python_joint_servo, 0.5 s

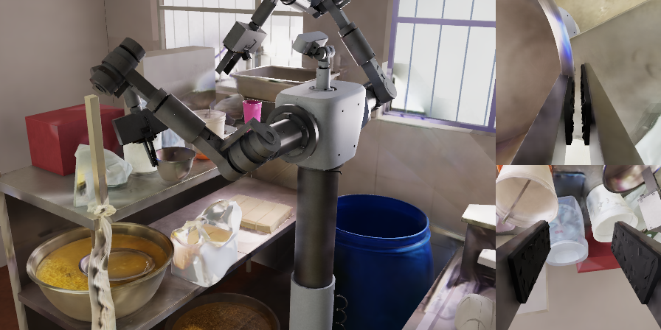R joints 56 102 10 -65 111 90 -101, 342 68 805, 53 24 -81, -15 97 19, 46. L joints -50 62 58 -87 30 -84 -1, 421 338 532, -29 -8 -95, 38 91 -19, 4. Camera -756 1446 1102, 55 -76 -34, -81 -59 0
right.servo_j([0.983, 1.772, 0.178, -1.129, 1.934, 1.574, -1.759])
right.gripper.move(0.046)
left.servo_j([-0.865, 1.091, 1.020, -1.510, 0.529, -1.466, -0.014])
left.gripper.move(0.004)

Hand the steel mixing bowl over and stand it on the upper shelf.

right.gripper.move(0.045)
left.servo_j([-0.862, 1.093, 1.018, -1.516, 0.533, -1.457, -0.015])
